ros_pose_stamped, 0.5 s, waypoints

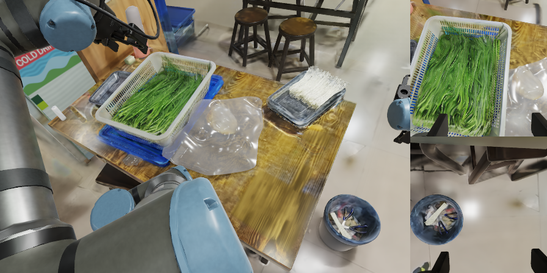R 558 -355 738, 15 8 -98, 96 -24 13, 87. L 371 434 1126, 48 0 -88, 0 -100 0, 88. Camera -112 13 1472, 55 30 -78, 31 -94 -15
right_pose: {position: {x: 0.5581, y: -0.3553, z: 0.7382}, orientation: {x: 0.781, y: 0.618, z: 0.086, w: 0.016}}
right_gripper: {position: 0.0874}
left_pose: {position: {x: 0.3712, y: 0.4341, z: 1.1257}, orientation: {x: -0.969, y: 0.000, z: -0.248, w: 0.002}}
left_gripper: {position: 0.0876}

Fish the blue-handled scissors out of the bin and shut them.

right_pose: {position: {x: 0.5012, y: -0.3590, z: 0.5408}, orientation: {x: 0.574, y: 0.816, z: 0.045, w: -0.040}}
